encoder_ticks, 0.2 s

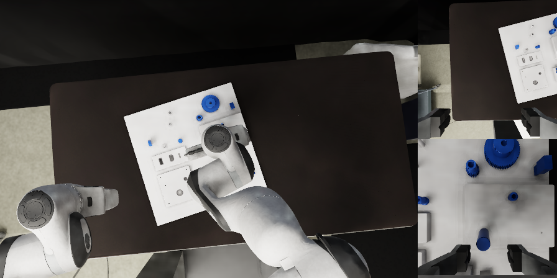R joints 34 28 -8 -126 5 154 55, 498 -17 67, 1 -3 -100, 22 -97 3, 42. L joints 5 -25 9 -151 6 128 57, 380 350 292, 2 1 -100, -3 -100 -2, 78. Camera 402 23 1285, 10 -1 -99, -10 -99 0
2437,2365,1955,609,2104,3798,2671,42,2106,1768,2156,326,2114,3503,2695,78

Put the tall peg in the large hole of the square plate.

2416,2408,1980,636,2132,3816,2654,42,2106,1768,2156,326,2114,3503,2695,78
